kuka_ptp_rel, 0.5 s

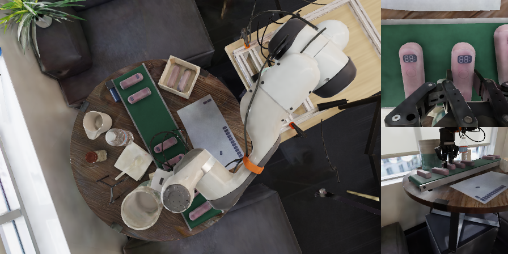R joints 11 14 8 -100 -2 113 20, 597 198 69, -1 0 -100, -2 100 0, 30. Camera 510 96 963, -3 -7 -100, -89 45 0

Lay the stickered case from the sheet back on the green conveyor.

PTP_REL {A1 0.01, A2 -0.05, A3 0.00, A4 -0.10, A5 0.00, A6 0.04, A7 0.04}
GRIP(0.4)
